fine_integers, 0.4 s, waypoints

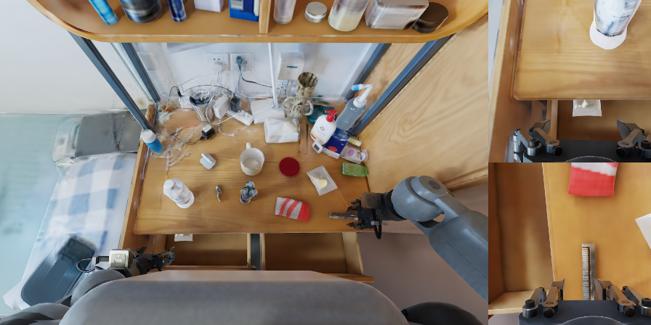R 230 -367 48, -1 8 -100, 100 -6 -2, 41. L 130 259 73, 37 0 -93, 1 -100 0, 89. Camera 113 -7 834, 38 0 -93, 1 -100 0
23031,-36674,4771,-22440,-21049,-642,4094,13030,25850,7292,30855,149,5870,8877

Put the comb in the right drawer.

24321,-38862,4881,-22895,-21485,-11,4024,13033,25860,7315,30839,128,5865,8940
